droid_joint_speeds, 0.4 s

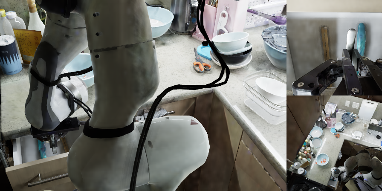R joints 27 29 15 -140 -26 173 37, 319 362 -51, 2 10 -100, -50 86 8, 12. Camera -387 -75 784, 76 14 -63, 18 -98 0

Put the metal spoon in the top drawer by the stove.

[0.52, 0.29, -0.53, 0.00, -0.03, 0.61, 0.09, 1.00]
